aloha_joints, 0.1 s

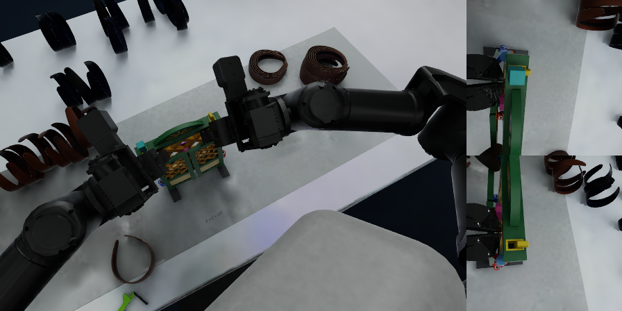R joints -61 -48 66 -120 -134 19 -70, 471 -59 242, 47 26 -85, 2 -96 -28, 0. L joints -59 49 -64 -121 134 16 73, 468 66 241, 48 -25 -84, 2 -96 29, 0. Camera 165 21 872, 34 -17 -93, -44 -90 0
[-1.025, 0.853, -1.117, -2.105, 2.346, 0.285, 1.280, 0.00, -1.072, -0.839, 1.156, -2.088, -2.333, 0.323, -1.221, 0.00]

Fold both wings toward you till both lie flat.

[-1.048, 0.850, -1.144, -2.092, 2.347, 0.282, 1.261, 0.00, -1.078, -0.829, 1.158, -2.070, -2.332, 0.334, -1.213, 0.00]
